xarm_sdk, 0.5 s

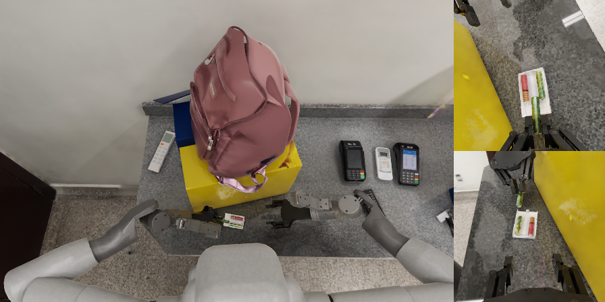R 289 -120 78, 6 89 -45, 100 -7 0, 49. L 283 49 52, 11 -72 -69, -90 22 -38, 10. Camera 36 28 1091, 44 -1 -90, -3 -100 0
right.set_servo_cartesian([289.5, -120.1, 78.2, -179.8, -63.2, 85.6])
right.set_gripper_position(580)
left.set_servo_cartesian([283.0, 49.0, 52.2, -151.2, -38.3, -122.7])
left.set_gripper_position(112)

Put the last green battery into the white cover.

right.set_servo_cartesian([289.5, -120.2, 78.1, -179.7, -63.2, 85.5])
right.set_gripper_position(582)
left.set_servo_cartesian([286.8, 29.5, 44.0, -152.9, -35.2, -122.7])
left.set_gripper_position(0)
